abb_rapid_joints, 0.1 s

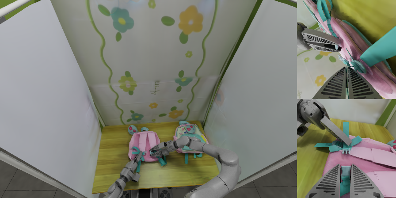R joints 29 -63 -136 -102 47 14 36, 441 -64 66, 2 75 -66, 99 9 14, 28. L joints 109 30 17 -133 111 -2 -11, 435 25 86, 85 -46 -24, 8 57 -82, 3. Camera -46 -18 1259, 68 -2 -73, -2 -100 1
T_ROB_R: MoveAbsJ [29.3,-63.1,-136.3,-102.1,46.7,13.9,35.6], vmax, fine, tool0;
T_ROB_R: g_MoveTo 27.9;
T_ROB_L: MoveAbsJ [109.0,30.0,17.0,-133.1,111.2,-2.4,-10.9], vmax, fine, tool0;
T_ROB_L: g_MoveTo 3.3;

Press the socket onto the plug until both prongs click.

T_ROB_R: MoveAbsJ [29.4,-63.1,-136.3,-102.2,46.6,13.8,35.5], vmax, fine, tool0;
T_ROB_R: g_MoveTo 0.0;
T_ROB_L: g_MoveTo 0.0;
